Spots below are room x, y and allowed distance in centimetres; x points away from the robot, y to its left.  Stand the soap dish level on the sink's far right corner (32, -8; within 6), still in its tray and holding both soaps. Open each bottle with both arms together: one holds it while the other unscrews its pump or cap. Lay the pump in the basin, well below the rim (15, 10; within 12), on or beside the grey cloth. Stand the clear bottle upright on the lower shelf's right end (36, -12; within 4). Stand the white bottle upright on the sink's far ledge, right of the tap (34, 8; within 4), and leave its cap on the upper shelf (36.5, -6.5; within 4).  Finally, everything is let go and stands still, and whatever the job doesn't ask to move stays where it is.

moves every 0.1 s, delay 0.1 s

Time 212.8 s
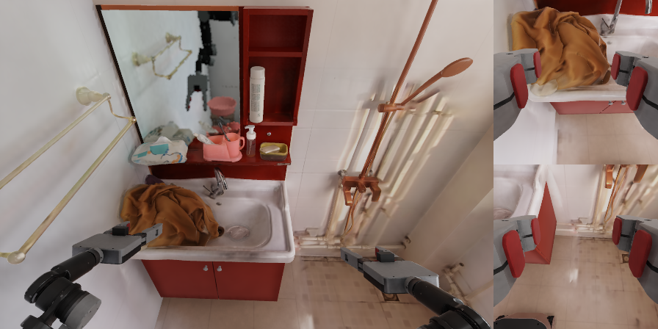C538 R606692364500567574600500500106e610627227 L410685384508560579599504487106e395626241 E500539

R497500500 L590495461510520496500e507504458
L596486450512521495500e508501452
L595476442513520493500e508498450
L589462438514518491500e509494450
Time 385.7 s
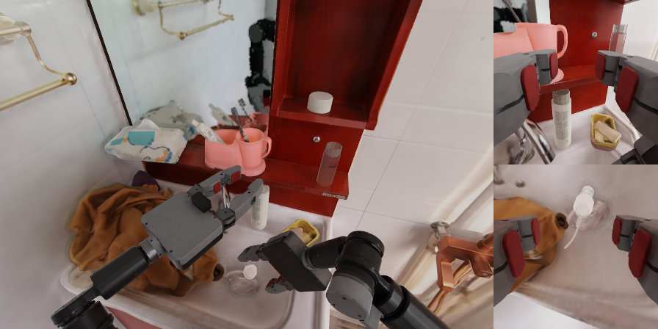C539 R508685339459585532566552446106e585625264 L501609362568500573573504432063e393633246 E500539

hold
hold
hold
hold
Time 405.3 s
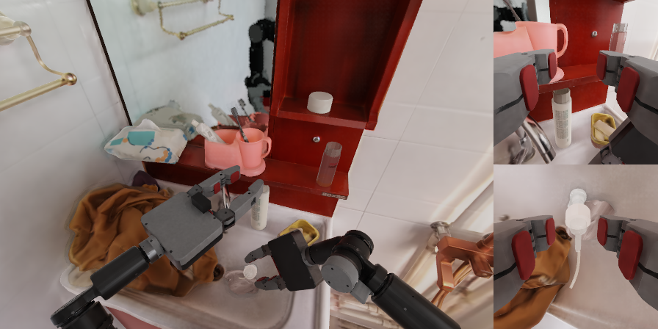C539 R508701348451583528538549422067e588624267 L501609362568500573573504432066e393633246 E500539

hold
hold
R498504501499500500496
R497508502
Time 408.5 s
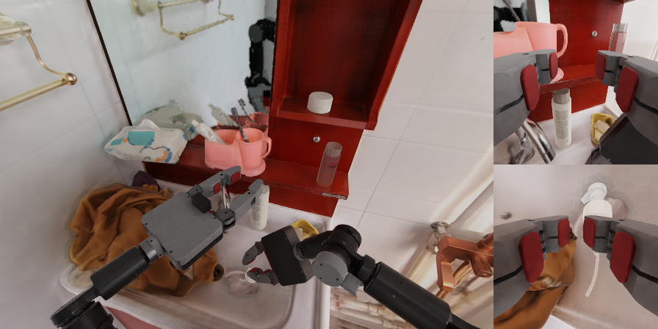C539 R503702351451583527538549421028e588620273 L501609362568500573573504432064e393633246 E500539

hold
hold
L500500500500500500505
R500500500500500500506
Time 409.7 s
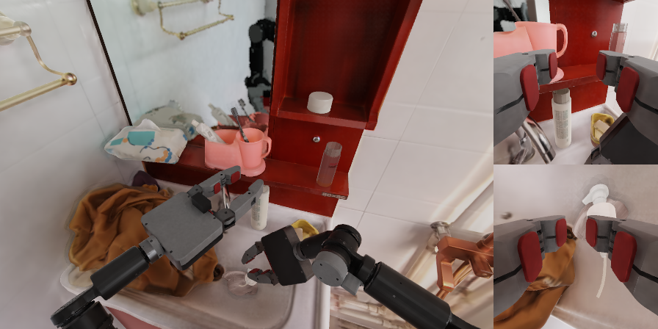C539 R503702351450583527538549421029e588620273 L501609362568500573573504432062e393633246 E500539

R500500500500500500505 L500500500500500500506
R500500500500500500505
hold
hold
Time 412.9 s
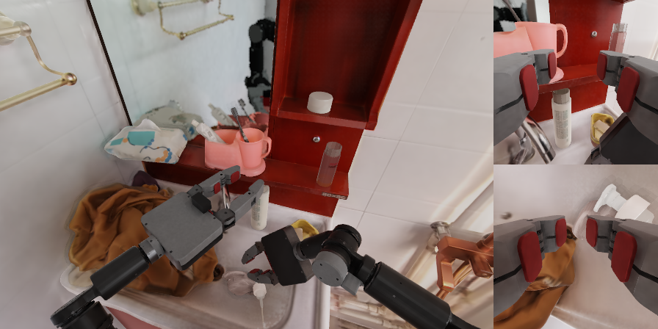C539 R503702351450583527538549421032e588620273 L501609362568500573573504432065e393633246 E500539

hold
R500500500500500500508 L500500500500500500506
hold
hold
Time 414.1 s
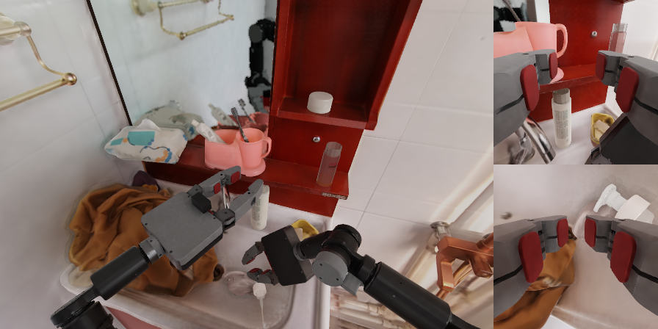C539 R503702351450583527538549421031e588620273 L501609362568500573573504432064e393633246 E500539

hold
hold
R500500500500500500508 L500500500500500500506
hold
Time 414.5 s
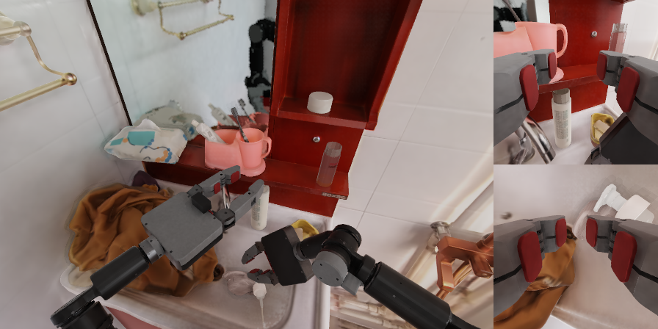C539 R503702351450583527538549421033e588620273 L501609362568500573573504432066e393633246 E500539

hold
R500500500500500500507 L500500500500500500505
hold
hold
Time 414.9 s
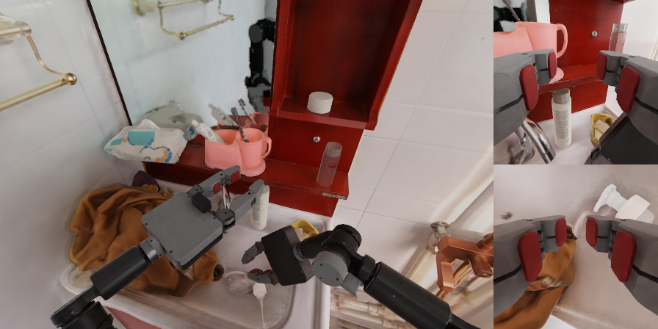C539 R503702351450583527538549421029e588620273 L501609362568500573573504432063e393633246 E500539

R500500500500500500506 L500500500500500500505
hold
hold
R500500500500500500505
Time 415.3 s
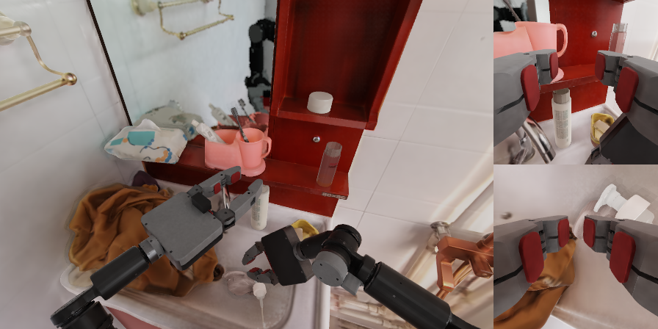C539 R503702351450583527538549421028e588620273 L501609362568500573573504432063e393633246 E500539

hold
hold
hold
R500500500500500500507
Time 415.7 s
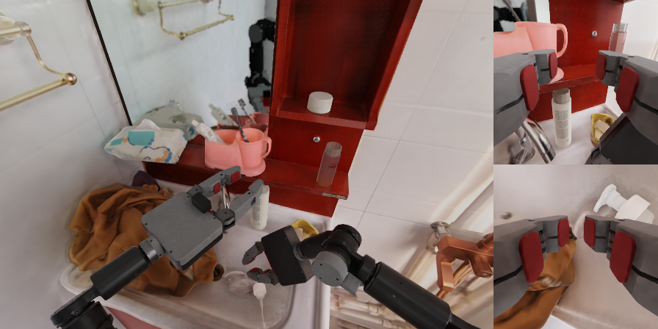C539 R503702351450583527538549421030e588620273 L501609362568500573573504432065e393633246 E500539

hold
hold
R500500500500500500508 L500501500500500500505
hold
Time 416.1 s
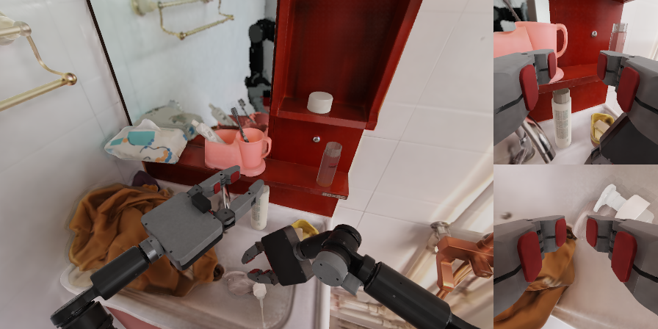C539 R503702351451583527538549421034e588620273 L501609362568500573573504432066e393633246 E500539

hold
R500500500500500500506 L500500500500500500505
hold
hold
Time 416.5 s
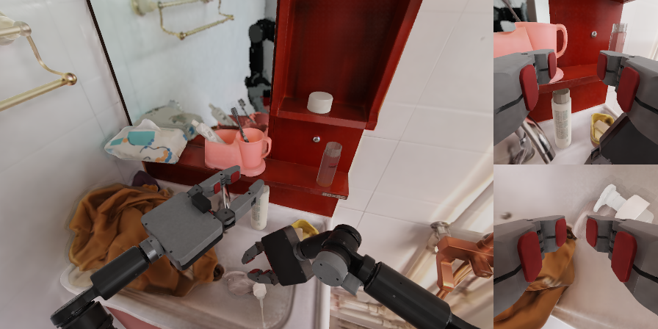C539 R503702351451583527538548421030e588620273 L501609362568500573573504432064e393633246 E500539

hold
R500500500500500500505
hold
hold
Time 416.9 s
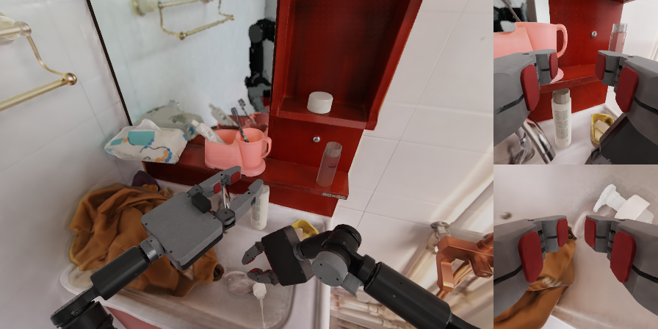C539 R503702351451583527538548421028e588620273 L501609362568500573573504432062e393633246 E500539

R500500500500500500506
hold
hold
R500500500500500500508 L500500500500500500505
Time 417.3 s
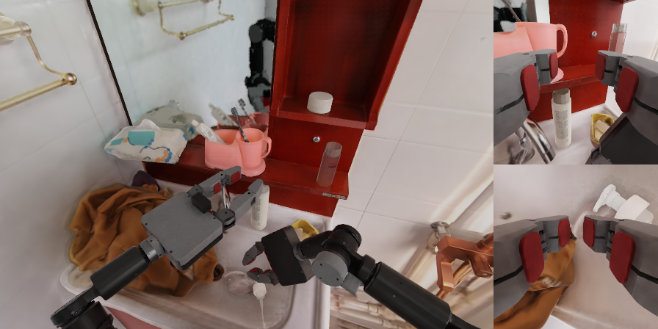C539 R503702351451583527538548421029e588620273 L501609362568500573573504432064e393633246 E500539

hold
hold
R500500500500500500506 L500500500500500500506
hold
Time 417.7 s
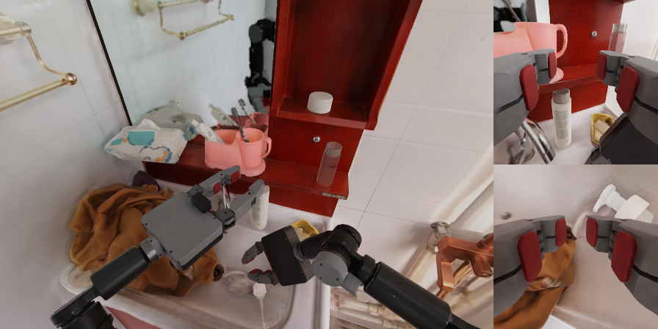C539 R503702351451583527538548421033e588620273 L501609362568500573573504432066e393633246 E500539

hold
R500501500500500500507
hold
hold
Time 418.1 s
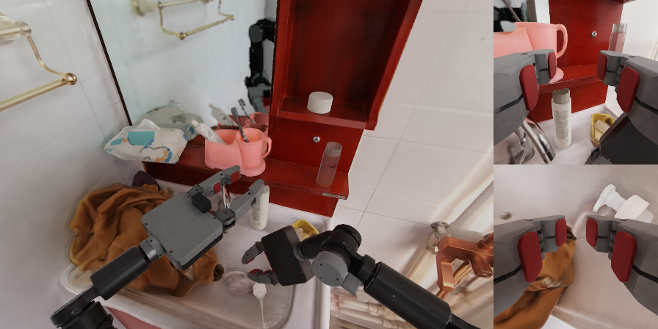C539 R503702351451583527538548421030e588620273 L501609362568500573573504432064e393633246 E500539

hold
R500500500500500500505
hold
hold
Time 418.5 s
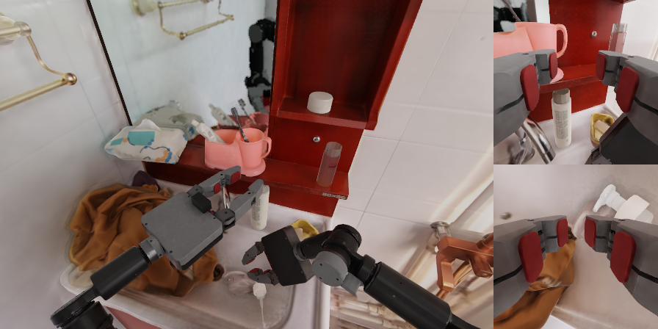C539 R503702351451583527538548421028e588620273 L501609362568500573573504432062e393633246 E500539

R500500500500500500506 L500500500500500500505
hold
hold
R499500500500500500507 L500500500500500500505
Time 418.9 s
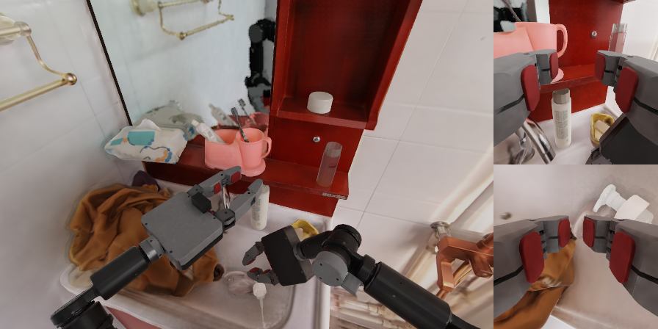C539 R503702351451583527538548421029e588620273 L501609362568500573573504432063e393633246 E500539

hold
hold
R500500500500500500506 L500500501500500500505
L500501501
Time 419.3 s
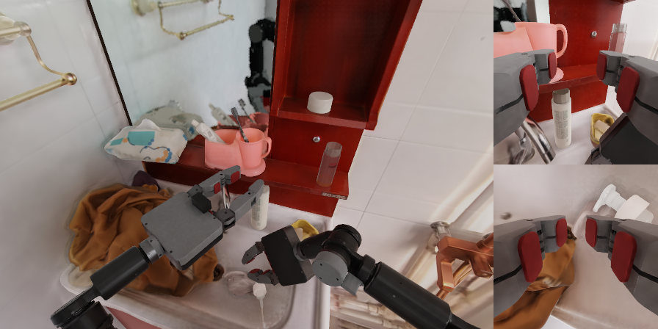C539 R503702351451583527538548421032e588620273 L501609362568500573573504432066e393633246 E500539

L500500500
R500500500500500500505
hold
hold
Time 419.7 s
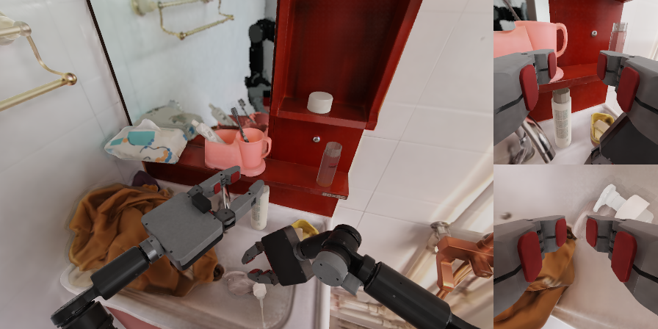C539 R503702351451583527538548421030e588620273 L501610362568500573573504432064e393633246 E500539

hold
R500500500500500500505
hold
hold
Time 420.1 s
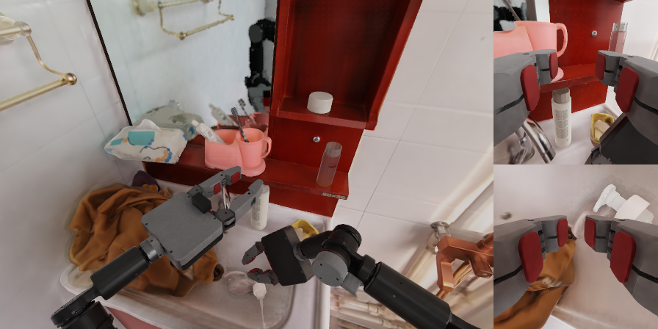C539 R503702351451583527538548421028e588620273 L501610362568500573573504432063e393633246 E500539

R500500500500500500507
hold
hold
R500501500500500500507 L500501500500500500505
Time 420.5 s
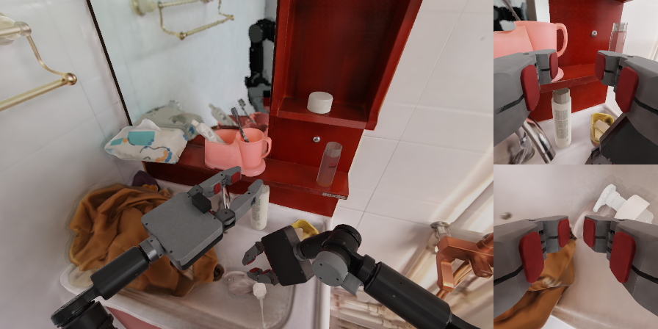C539 R503702351451583527538548421030e588620273 L501610362568500573573504432064e393633246 E500539

hold
hold
R500500500500500500508 L499500500500499500506
hold
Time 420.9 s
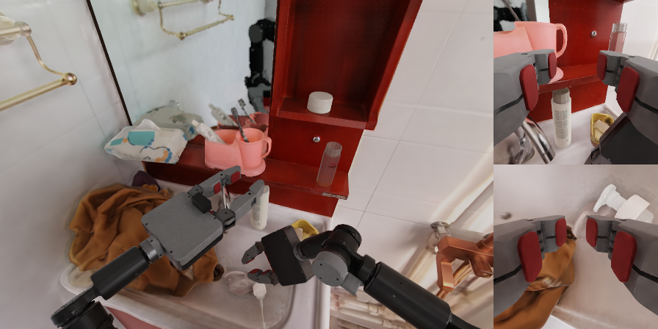C539 R503702351451583527538548421033e588620273 L501609362568500573573504432065e393633246 E500539

hold
R500500500500500500507 L500501500500500500506
hold
hold
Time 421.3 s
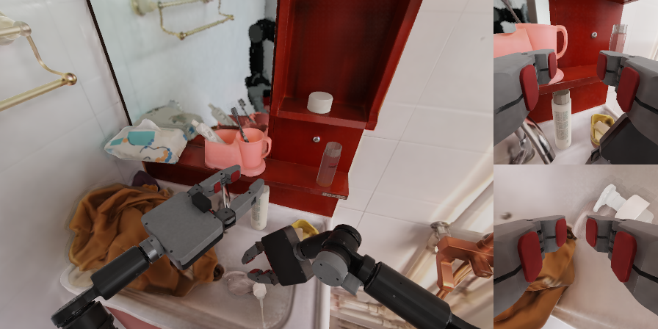C539 R503702351451583527538548421029e588620273 L501609362568500573573504432063e393633246 E500539

R500500500500500500506
hold
hold
hold
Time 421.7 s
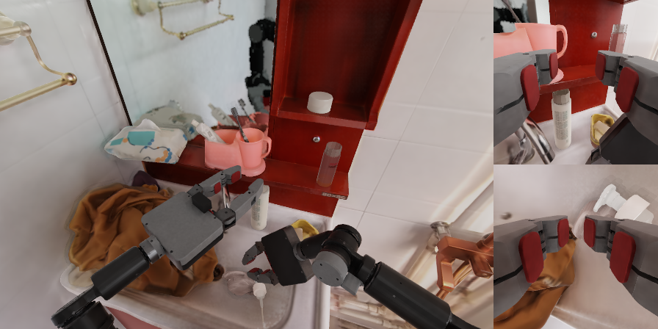C539 R503702351451583527538548421029e588620273 L501609362568500573573504432062e393633246 E500539

hold
hold
hold
R500500500500500500505 L500500500500500500505
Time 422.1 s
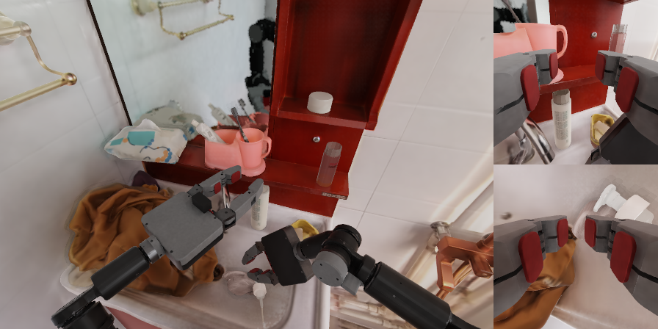C539 R503702351451583527538548421031e588620273 L501609362568500573573504432064e393633245 E500539

hold
hold
R500501500500500500508 L500500500500500500506
hold
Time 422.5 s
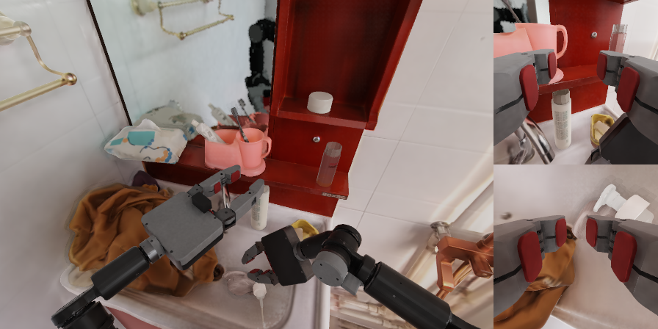C539 R503702351451583527538548421033e588620273 L501609362568500573573504432066e393633245 E500539

hold
R500500500500500500508 L500500500500500500505
hold
hold
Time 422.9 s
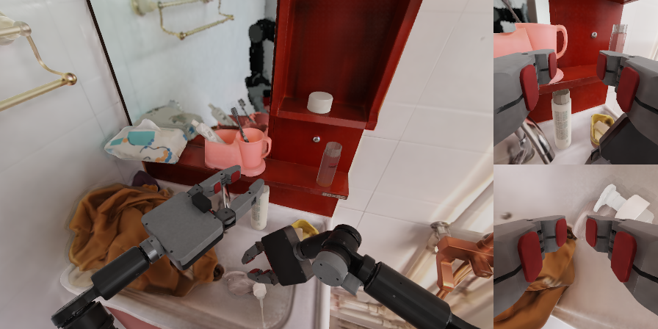C539 R503702351451583527538548421028e588620273 L501609362568500573573504432063e393633245 E500539

R500500500500500500507 L500500500500500500505
hold
hold
R501496498500500500514
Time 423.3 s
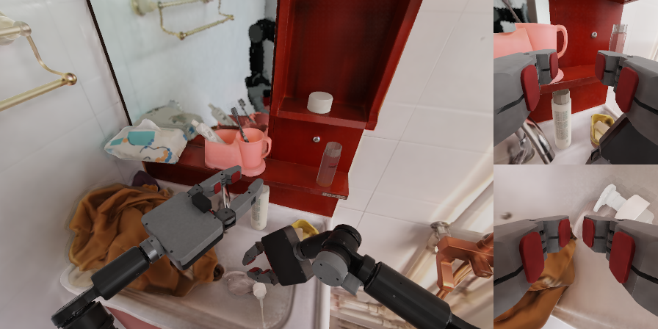C539 R503702351451583527538548421029e588620273 L501609362568500573573504432063e393633245 E500539

R502491497500500500508
R502488496500500500515
R503488495500500500516
R502491497 L500500500500500500505
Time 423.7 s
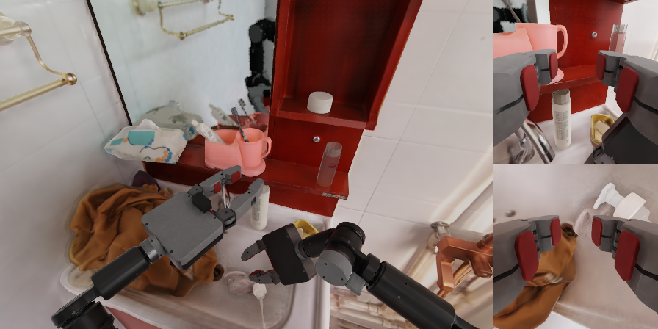C539 R504698350451583527538548421051e589620273 L501609362568500573573504432064e393633245 E500539

R502491497500500500513
R503488496500500500512
R502490497 L500500500500500500506
R502491496501499499512
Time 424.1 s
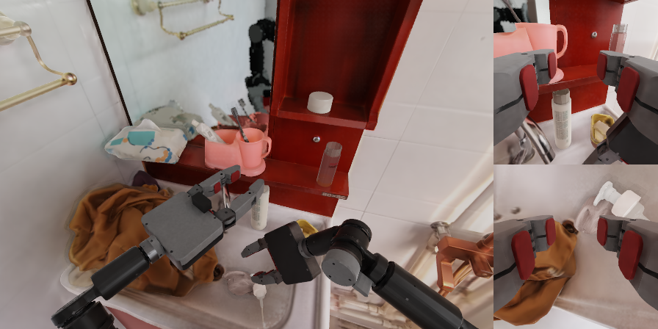C539 R505693348451583527538548421065e590621272 L501609362568500573573504432066e393633245 E500539

R503489495502498499510
R502491496
R503492495502498499511
R504489494504496497508
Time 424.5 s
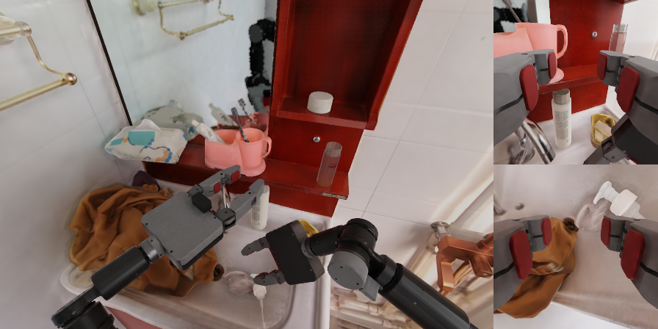C539 R506689346451583528540550423079e591621272 L501609362568500573573504432064e393633245 E500539

R503491495503497498500
R502491495503497498513
R504490494504496497509
R503491495503497498500
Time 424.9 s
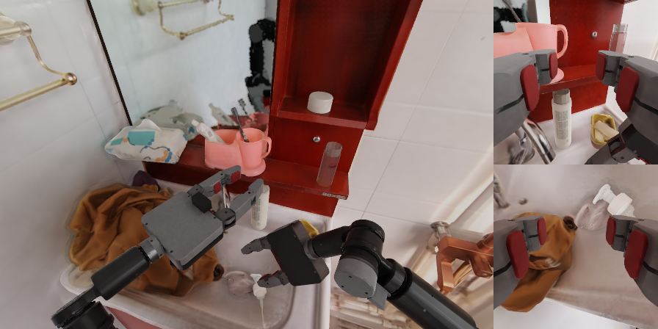C539 R507685344453583529546552428091e593622271 L501609362568500573573504432062e393633245 E500539

R503492495503497498510 L500501500500500500505
R503490494504496498509e497505493
R503492495503497498500e495505492
R501492495503498499507 L500500500500500500506
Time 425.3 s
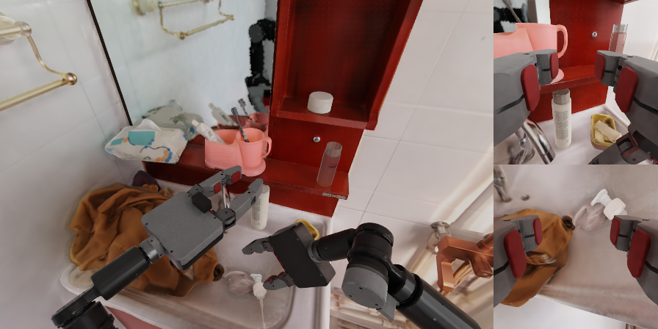C539 R509682342455583531552553433101e593623270 L501609362568500573573504432063e393633245 E500539

R502491495503497498506
R501495496
Re497502497 L500500500500500500506
Re498502496
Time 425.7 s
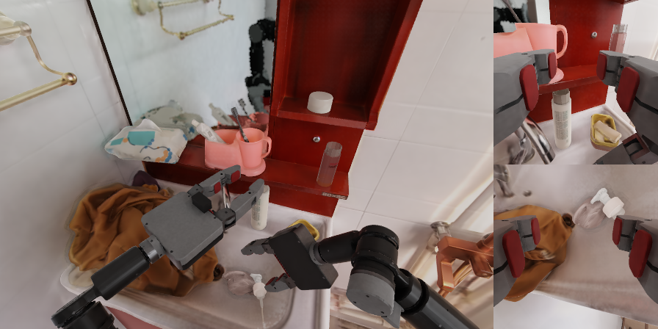C539 R510680340455583532555554436106e592624269 L501609362568500573573504432066e393633245 E500539

hold
L500500500500500500505
hold
hold
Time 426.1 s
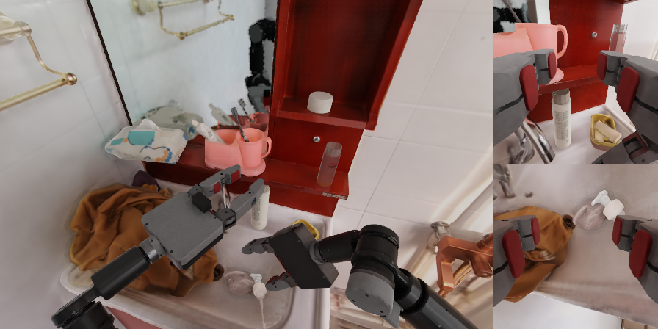C539 R510679340455583532555554436106e592624269 L501609362568500573573504432064e393633245 E500539

hold
hold
hold
hold
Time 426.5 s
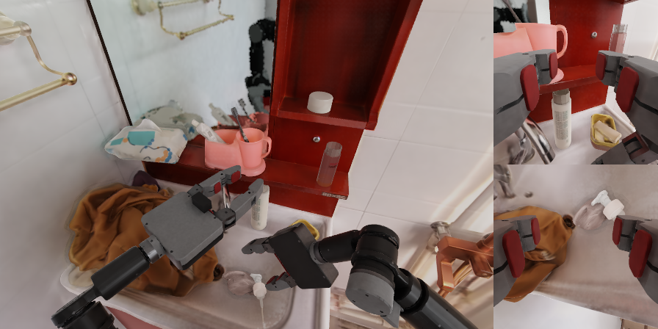C539 R510679340455583532555554436106e592624269 L501609362568500573573504432062e393633245 E500539

L500500500500500500505
hold
hold
L500501500500500500506
